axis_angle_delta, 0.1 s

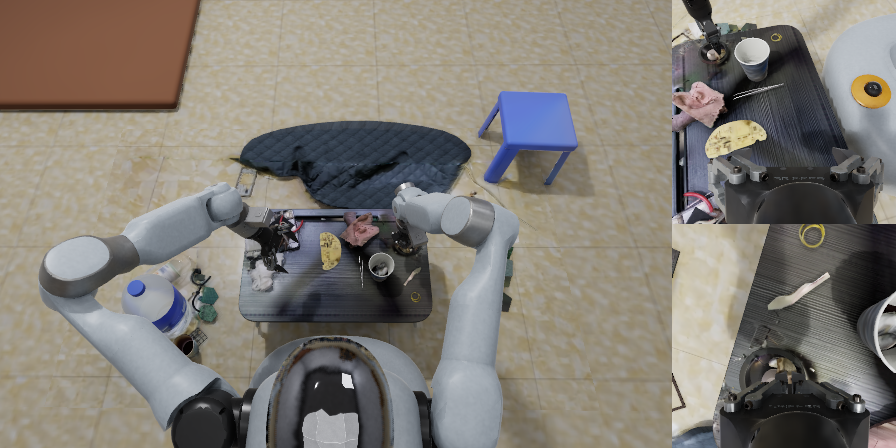R 544 -221 279, 2 -8 -100, -30 95 -8, 5. L 438 128 447, -12 -49 -86, -97 25 0, 96. Camera -16 -11 1585, 44 1 -90, 1 -100 -1

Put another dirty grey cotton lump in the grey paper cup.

right position: 0.6 -0.2 1.0; rotation: 0.09 -0.03 -1.00 12.0; gripper: 1.3
left position: 0.0 0.0 0.0; rotation: 0.72 -0.21 0.66 0.1; gripper: 9.7
